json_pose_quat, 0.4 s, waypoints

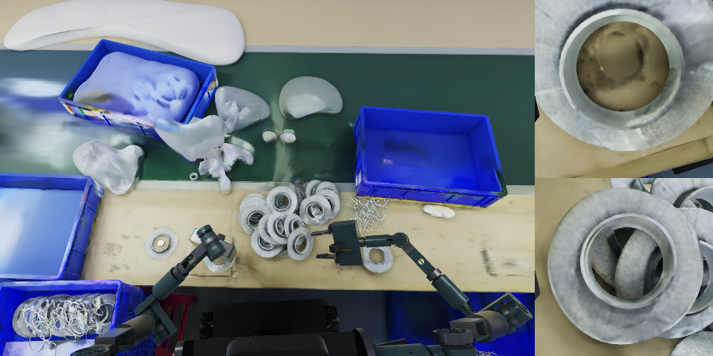R 369 -184 90, 9 89 -45, 82 19 54, 80. L 363 182 63, 1 -1 -100, -45 -89 0, 80. Camera 77 13 1282, 43 -2 -90, -5 -100 0
{"right": {"position": [0.369, -0.184, 0.090], "rotation": [0.208, -0.419, -0.742, -0.480], "gripper": 0.080}, "left": {"position": [0.363, 0.182, 0.063], "rotation": [0.002, 0.972, -0.233, 0.003], "gripper": 0.080}}

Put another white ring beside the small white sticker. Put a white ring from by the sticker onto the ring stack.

{"right": {"position": [0.380, -0.137, 0.061], "rotation": [0.232, -0.432, -0.736, -0.466]}, "left": {"position": [0.365, 0.184, 0.037], "rotation": [0.000, 0.973, -0.231, 0.004]}}
